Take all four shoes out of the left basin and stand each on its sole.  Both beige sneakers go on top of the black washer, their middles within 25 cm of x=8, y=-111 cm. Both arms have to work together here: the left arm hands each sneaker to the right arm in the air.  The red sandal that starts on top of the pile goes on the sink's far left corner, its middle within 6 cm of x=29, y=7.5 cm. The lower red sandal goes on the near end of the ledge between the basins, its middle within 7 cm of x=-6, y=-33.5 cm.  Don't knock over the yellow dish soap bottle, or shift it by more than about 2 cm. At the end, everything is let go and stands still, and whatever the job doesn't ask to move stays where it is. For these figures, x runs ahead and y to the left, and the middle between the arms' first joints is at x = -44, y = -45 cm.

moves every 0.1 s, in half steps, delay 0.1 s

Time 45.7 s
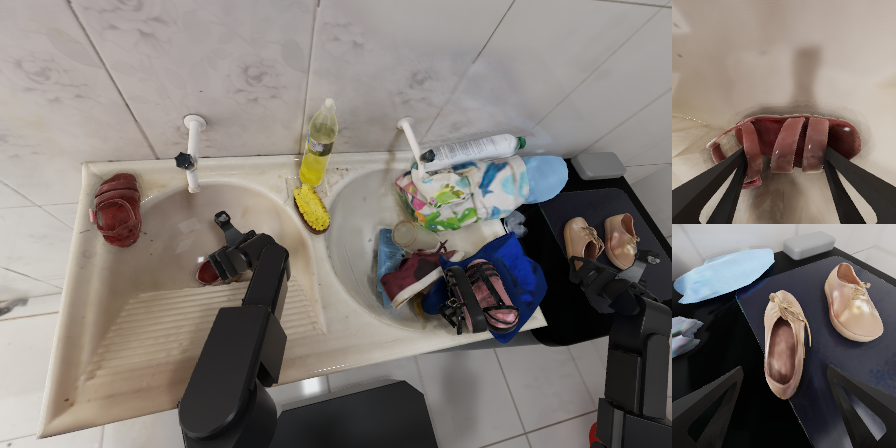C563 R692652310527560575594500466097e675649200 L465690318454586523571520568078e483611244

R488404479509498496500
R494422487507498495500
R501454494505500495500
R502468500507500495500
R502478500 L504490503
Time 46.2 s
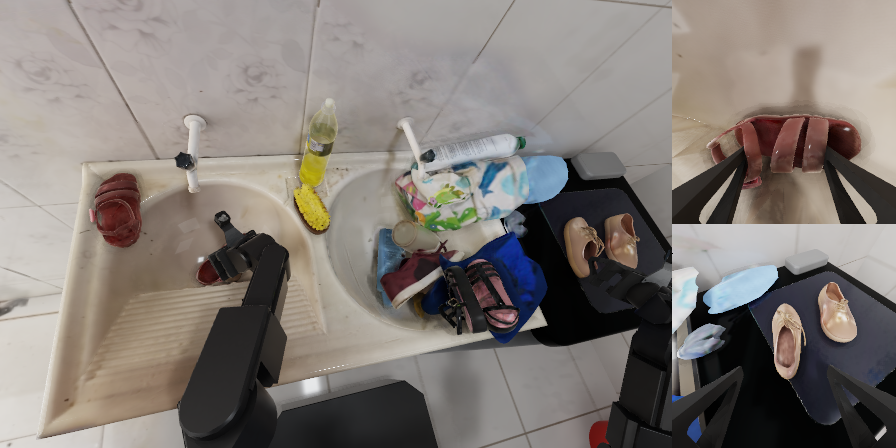C563 R689640305527559576594500467097e677648199 L465690318454586523571520568078e483611244

R504478501 L505480507
R502478500 L504462513
R502478500 L502442523
R504482501 L510422514502516502490
R504488501 L509402508503530507490
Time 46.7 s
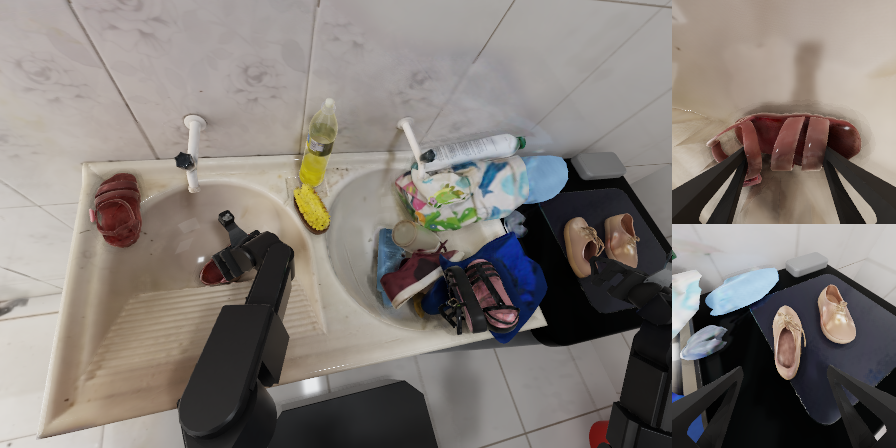C563 R689639305527558577594500467097e677648199 L469687318456588520572521566077e481609244

R502492500 L511396484500548508490
R502496500 L523404464496562509490
R502498500 L542410453496570509490
L547412448496570509490
L549412446495568507490
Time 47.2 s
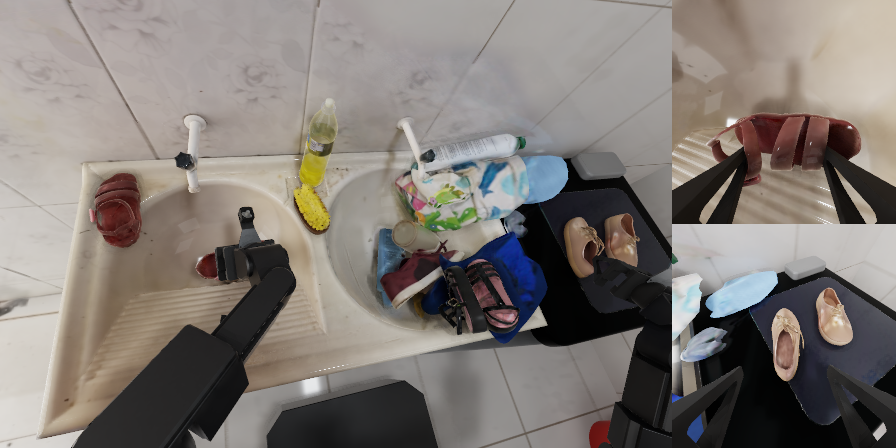C563 R690638305528557577594499467097e677648199 L475669310463587534592528527077e463597234

L542412443494566509490
L540412442496566509490e443436438
L540416440494566509490e449442437
L546424440495562507490
L549416448498562508490
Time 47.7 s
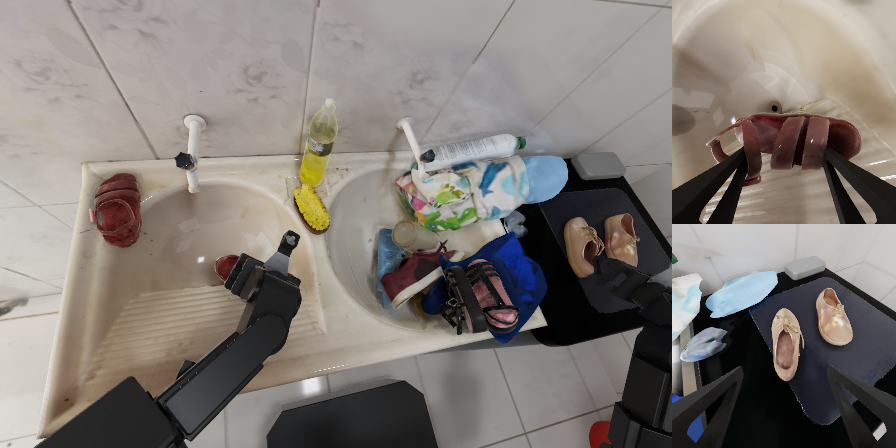C563 R690638305528557577594499467097e677648199 L489654295482589542588533466077e450582223

L559424446497564507490
L562432443496562509490
L576440443496560509490
L590446446497560507490
L603460451497556507490
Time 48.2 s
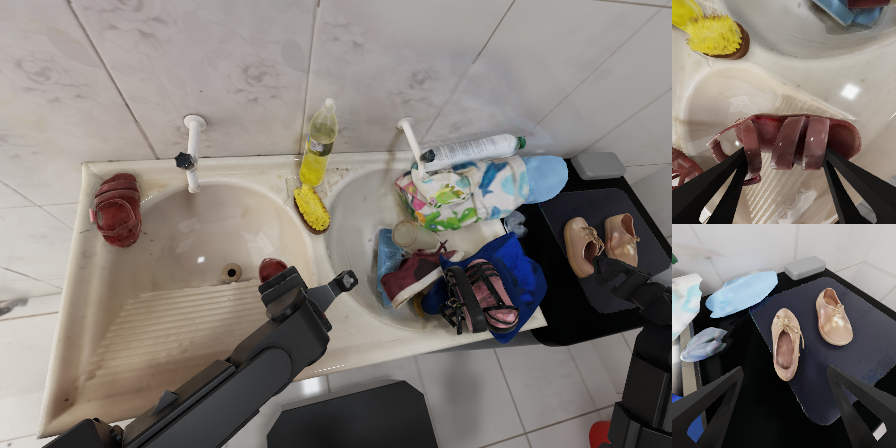C563 R690638305528557577594499467097e677648199 L507640281502591540553533422077e447572219

L614470457497554507490e531494551
L601484464497546506490e531504549
L574492478500534500490
L533512488502516500490
L509522498
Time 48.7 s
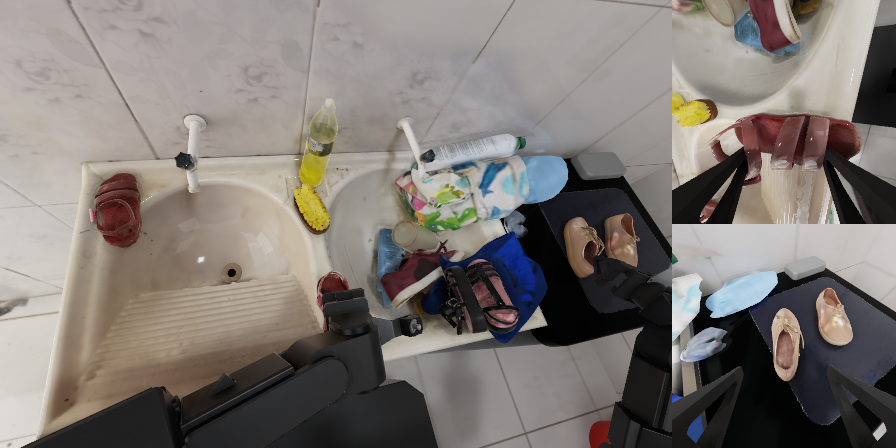C563 R690638305528557577594499467097e677648199 L529638273511593534519532407077e453571228

L499516496
L496504499
L497494504
L497494504
L497494504
L498496502
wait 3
L498512500498502502490
L500524498495504503490
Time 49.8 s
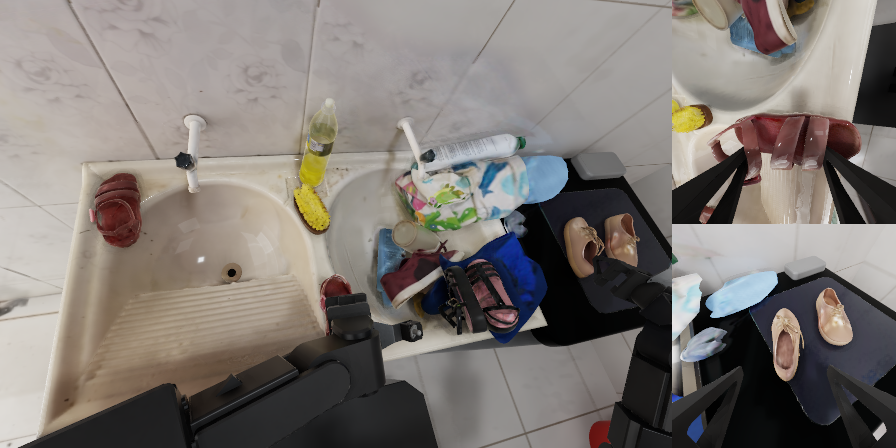C563 R690638305528557577594499467097e677648199 L530641272512593534518532407077e454574229

L500534500493502503490
L504536503494502501490
L500526502
L498514502
L499502504
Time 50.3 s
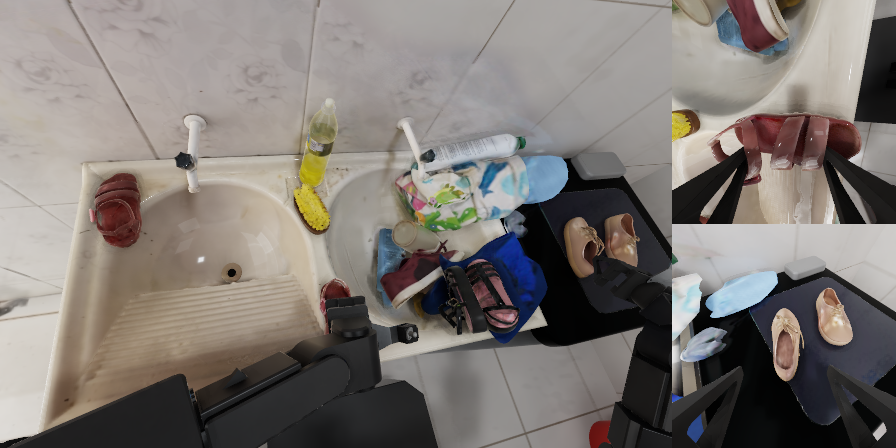C563 R690638305528557577594499467097e677648199 L530646271512594531515529406077e455575230

hold
L500502502500500500524
L500502502500500500524
L500502502500500500522
L500502502500500500505
